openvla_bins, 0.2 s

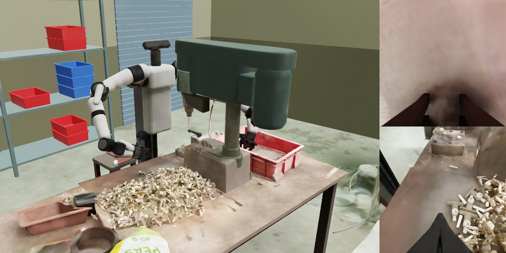R -213 144 1710, 51 19 84, 82 20 -54, 0. L 306 154 1923, -36 91 20, -35 -33 88, 27. Camera 832, 0 -94 -34

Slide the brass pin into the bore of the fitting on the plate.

128 128 128 128 128 128 0 126 101 119 128 128 128 77
